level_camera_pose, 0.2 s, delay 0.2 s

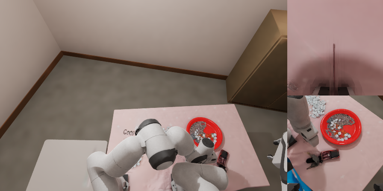R 642 829 227, -24 95 21, 66 0 75, 78. L 362 1187 223, 3 97 -24, 99 0 11, 9. Camera 1199, -2 82 57, 100 2 0
R660707307476595521566500575078 L590797306503597476599500511009

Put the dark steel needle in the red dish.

L590797306503597476599500512000
